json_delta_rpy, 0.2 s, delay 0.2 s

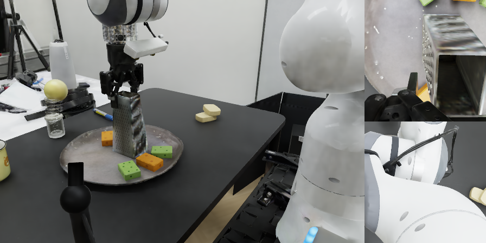R 547 -91 155, 1 0 -100, -5 100 0, 76. Camera -17 438 427, 52 -75 -40, -82 -57 1

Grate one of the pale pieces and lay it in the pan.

{"arm": {"position": {"x": -1.2, "y": 0.3, "z": 13.6}, "grip": 0.86}}
